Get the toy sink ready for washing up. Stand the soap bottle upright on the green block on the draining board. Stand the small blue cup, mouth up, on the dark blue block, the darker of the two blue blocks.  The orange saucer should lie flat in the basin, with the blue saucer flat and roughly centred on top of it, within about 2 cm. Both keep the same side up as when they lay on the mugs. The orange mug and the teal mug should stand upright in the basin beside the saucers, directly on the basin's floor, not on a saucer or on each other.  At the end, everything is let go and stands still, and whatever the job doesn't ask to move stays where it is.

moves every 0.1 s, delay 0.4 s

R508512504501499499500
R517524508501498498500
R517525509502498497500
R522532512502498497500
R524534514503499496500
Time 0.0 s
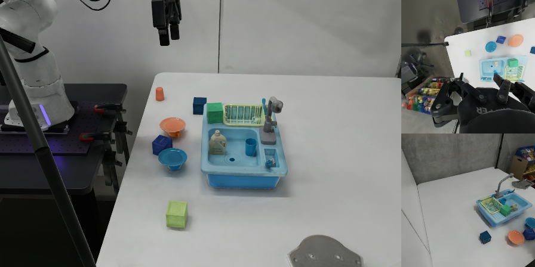C536 R484591468506597476522522595087e366508517

R528538516503499495500
R522529514503499496500
R522531514503499496500
R524532514503499496500
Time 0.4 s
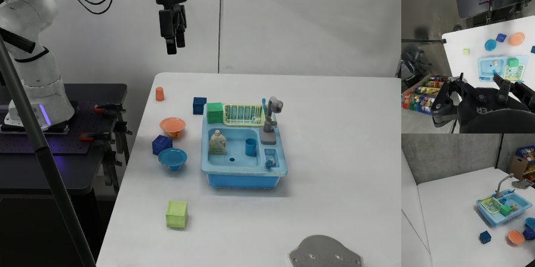C536 R488598470508597477519521596087e370508516

R527535516504499495500
R521529514503500496500
R522531514503500496494
R524532514503499495494
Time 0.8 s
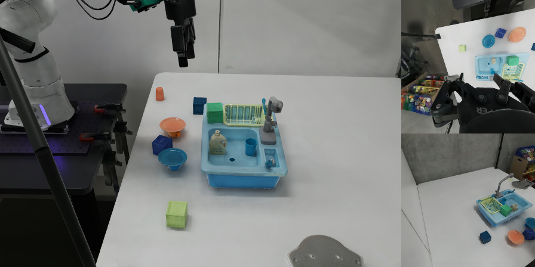C536 R495607473511597479518519597087e376508514

R527536516504499495500
R521528513503499496500
R522530514503499496495
R525531514503499496495
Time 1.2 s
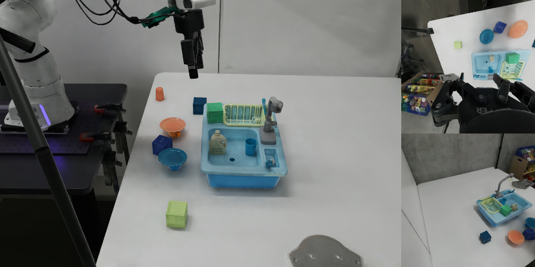C536 R501616476515597481516517597083e384508513

R529535516504499495500
R523528513503499496500
R526530512503499496494
R529530512503499496494
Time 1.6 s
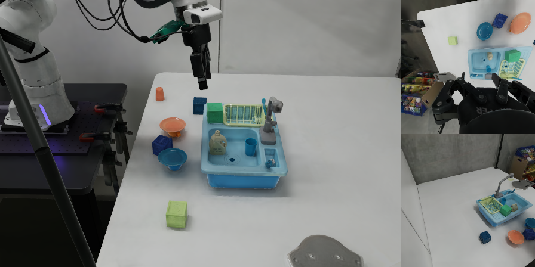C536 R507626479518597483515514598078e392510512

R533533514503499495500
R528527511503499496500
R529529512503499496494
R531531512503499496494
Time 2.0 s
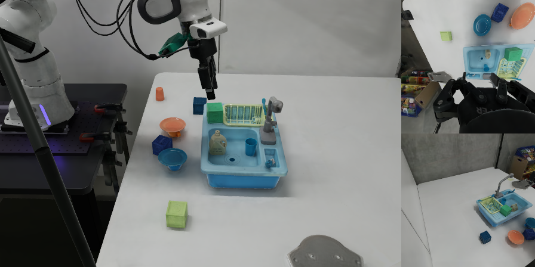C536 R512635483522597486513511599072e400512510

R534534513503498495500
R528527510503498496500
R530529511503498496500
R532530511503498496500
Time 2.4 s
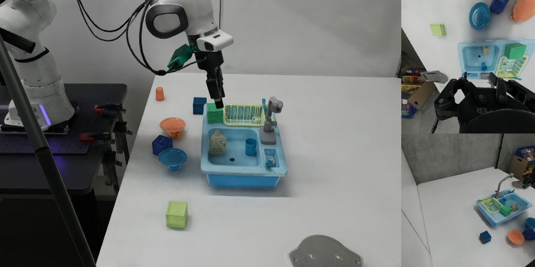C536 R518644486525596489512509599066e409516509

R536533512503497495500
R530527509502497496500
R531529509502497496500
R532531509502497496500
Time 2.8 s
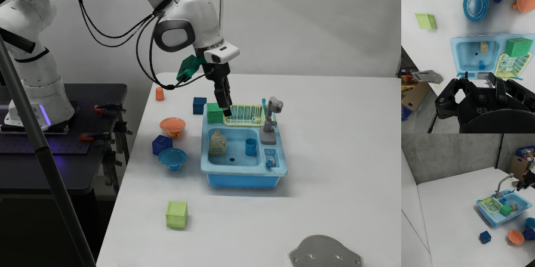C536 R525653490528595491511506599064e418521508

R534532510502497495500
R530527509502497496500
R526526507502498497500
R522523505502498497500
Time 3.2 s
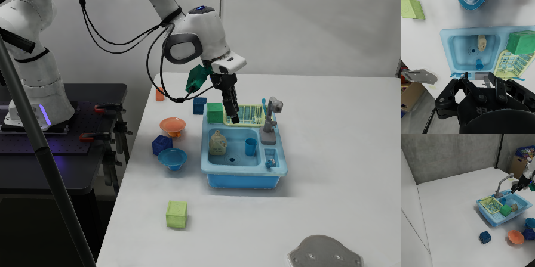C536 R531661493531595494509504600064e425526507

R520520503501498497500
R518517502501498497500
R516515502501498497500
R514512502
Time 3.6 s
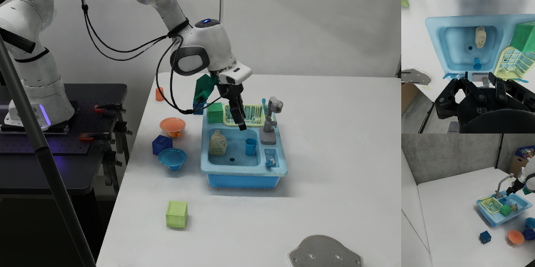C536 R537670496534594496507502600064e433534506

R513510502
R512509501
R511508501
R511508501
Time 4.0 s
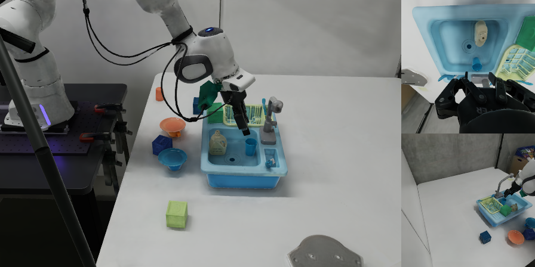C536 R540676497535594497506501600064e437539506

R510505501
R509503501
R508501501
R507500501
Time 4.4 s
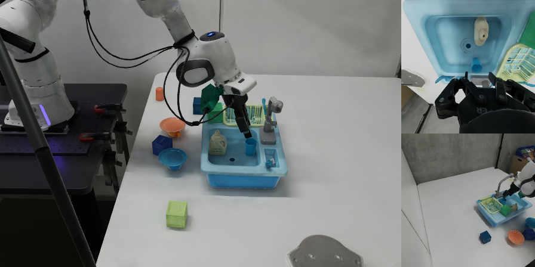C536 R542679498535594497506501600064e439541505

R506499501
R505499501
R503500500
hold
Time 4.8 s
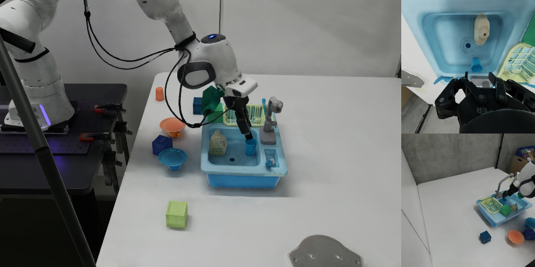C536 R543680498536593498506500600064e440542505

hold
hold
hold
hold
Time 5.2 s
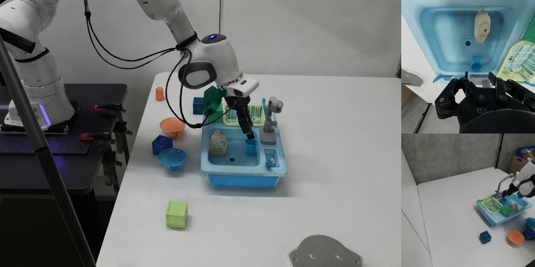C536 R544680498537593498505500600064e440543505

hold
R500503500
R500507500
R501510500
R501513500
R502514500
R502514500
R502513500
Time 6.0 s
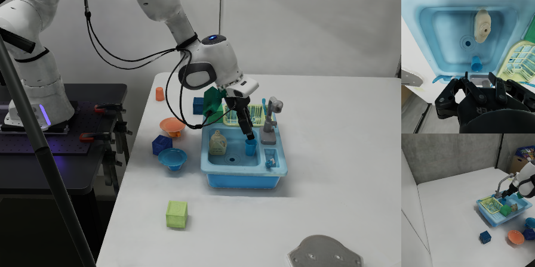C536 R544680498537593498505500600064e441544505

R502513499
R502513499
R502513499
R502512499
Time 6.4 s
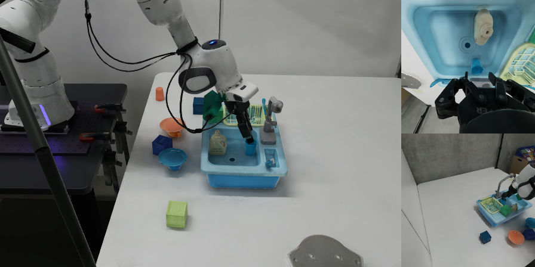C536 R544684498537593498505500600064e443546505

R502511499
R502509498
R501509498
R501509498
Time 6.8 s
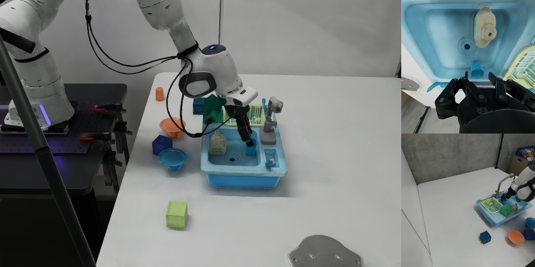C536 R544688499537593499505500600064e444549505

R501508498
R501506498
R501503498
R501501498
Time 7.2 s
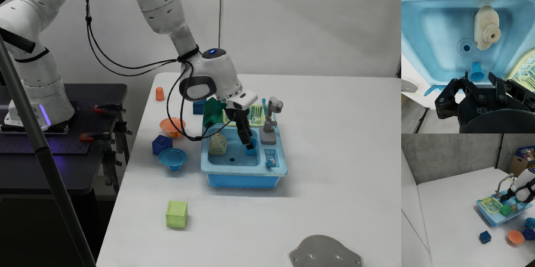C536 R544691499537593499505499600064e445551504

R501500498
hold
hold
hold
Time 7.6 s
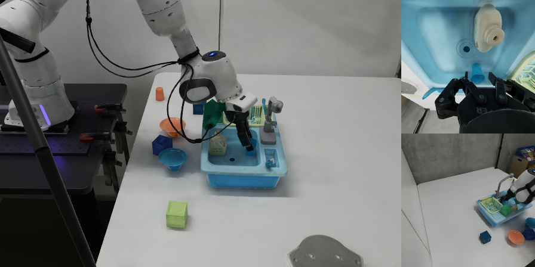C536 R544692499537593499505499600064e446552504

hold
hold
hold
hold
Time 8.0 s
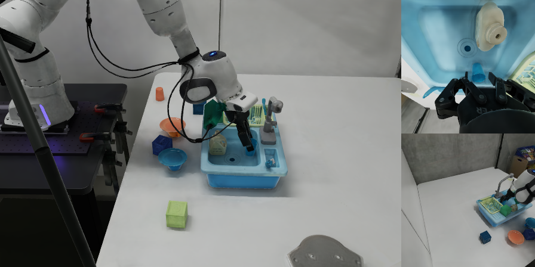C536 R545692498537593498504500600064e446552505

R500500500501501500460
R500500500501500500460
R500500500501500500460
R500500500501500500460
R500500500501500500460
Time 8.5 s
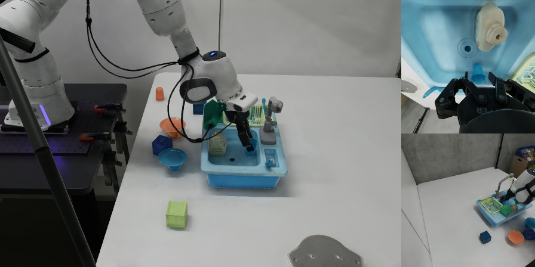C536 R544692498537593498504501600062e446552505

R500500500501500500460
R500500501501500500460
R500500501501500500460
hold
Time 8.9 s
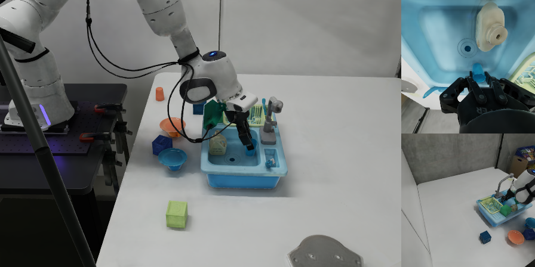C536 R544692498537593498504501600040e446552505

hold
hold
hold
R500491500
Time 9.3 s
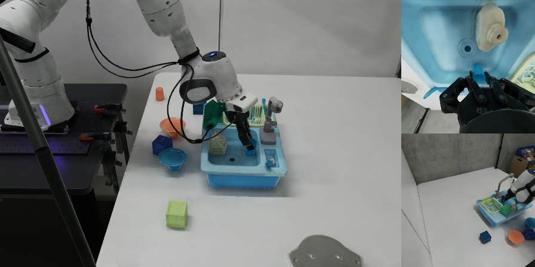C536 R544692498537593499505499600040e446552504

R500482500
R498463503
R495446506
R486433520
R478424532
R475441529
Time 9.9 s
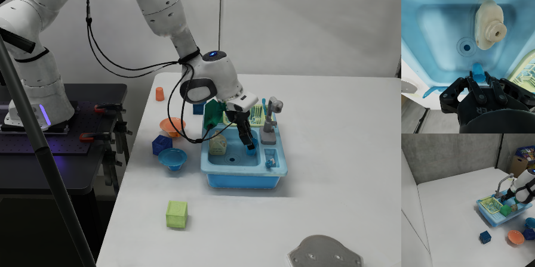C536 R545691498538593499505499600040e445551504

R467447538499501503490
R461452543499502504490
R460460544499502504490
R461464545499502504490
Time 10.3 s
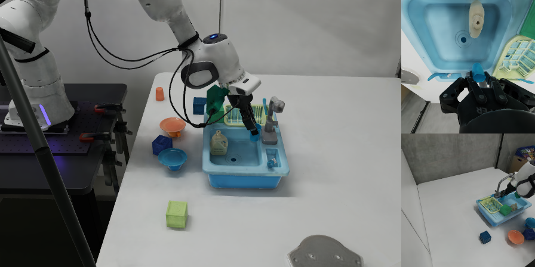C536 R547677503540592500504499600040e441543507

R463468542499503503490
R468477527499503503490
R469484526499503503490
R470489528499502503490
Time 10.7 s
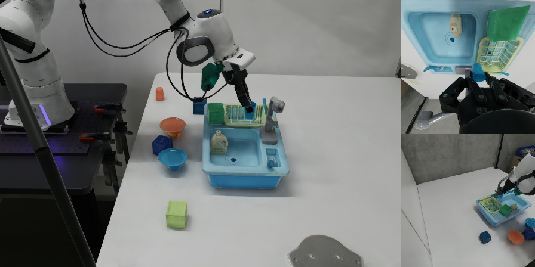C536 R543664517540592500503499600040e433533514

R470491534498502503490
R473491528498502503490
R472494530499502503490
R470497530499503502490
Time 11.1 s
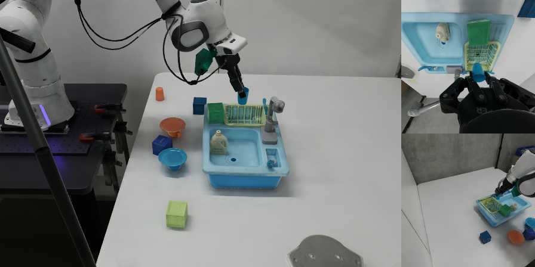C536 R538659529539592500503498600040e428528521

R467499532499503502490
R471498524499502502490
R470501526
R469504525
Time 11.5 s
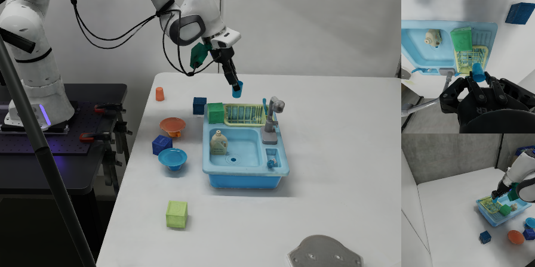C536 R534659540539592500503499600040e425527528

R466507527
R471505522
R471507523
R471510523
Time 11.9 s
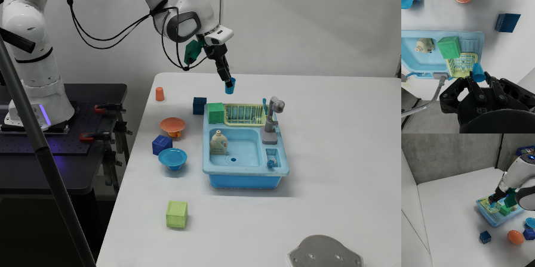C536 R529661549537593500503499600040e423526533

R469513526
R474511521
R473513522
R473513523
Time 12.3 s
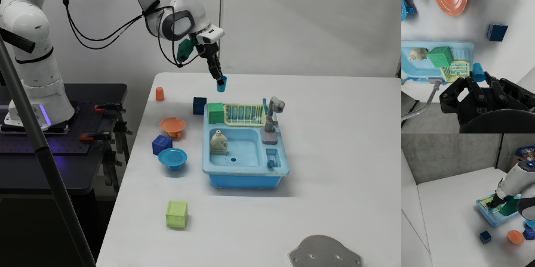C536 R521664559536593499503500600040e421526540

R471513523
R475511520
R478513515
R483513510
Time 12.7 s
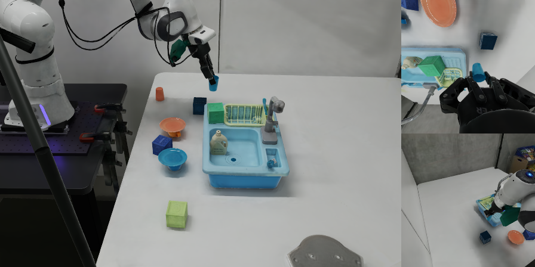C536 R514668568536593499503500600040e418528547

R486513506500503499490
R489511504500503499490
R490509503501503499490
R492506502501503499490
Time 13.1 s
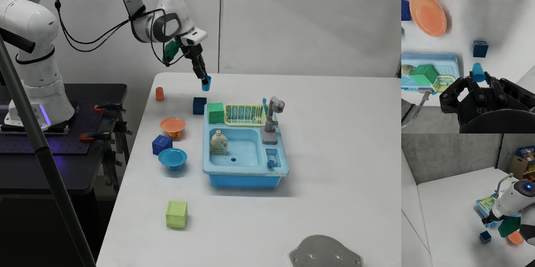C536 R507673576536593499502500600040e416530553

R493505501501503499490
R494504501501503499490
R494504502501503499490
R494504502501503499490
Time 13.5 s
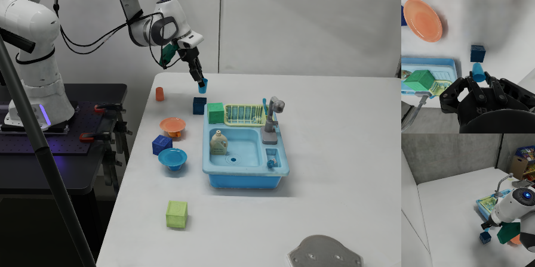C536 R504677578536593499502501600040e416532557

R495502501
R496500500
R498498499
R499497498
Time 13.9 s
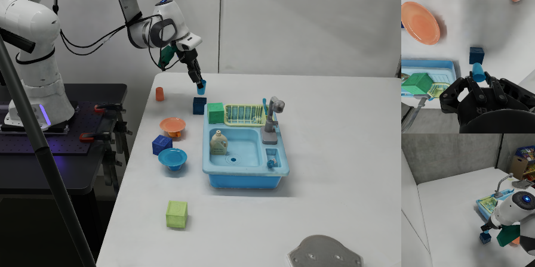C536 R502679579536593499502500600040e416533559

R499497497
R499497497
R498497498
R497498498
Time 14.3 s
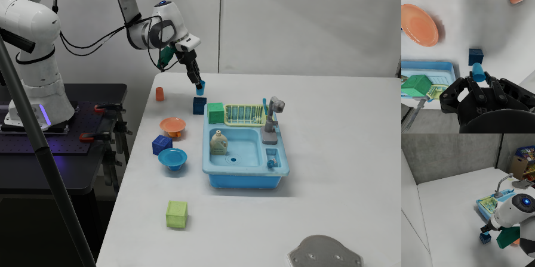C536 R502681580536593499503500600040e416534560

R497499498
R497499498
R498499498
hold
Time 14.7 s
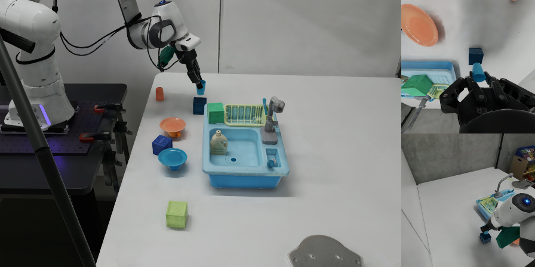C536 R502680580537593499505500600040e415534560

hold
hold
hold
hold
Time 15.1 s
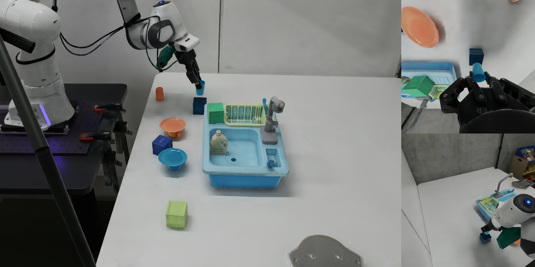C536 R501680579537593498505500600040e415534561

hold
hold
hold
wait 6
R500507501
